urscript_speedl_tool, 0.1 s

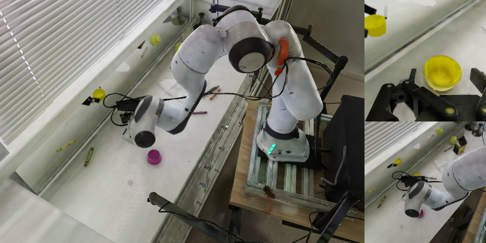R -197 976 835, -22 52 82, 96 -1 27, 88. Camera 1004, 0 78 62, 100 -1 0

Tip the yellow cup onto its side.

speedl(in_tool([0.000, 0.000, 0.000, 0.00, 0.00, 0.00]), a=5)
rq_move(1)
